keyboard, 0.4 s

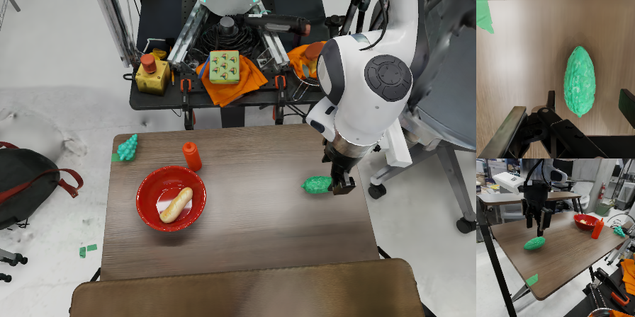R 214 734 329, 0 100 1, 8 1 -100, 68. Camera 816, 1 89 45, 100 -1 0

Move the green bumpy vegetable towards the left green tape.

> a5 f32 q2
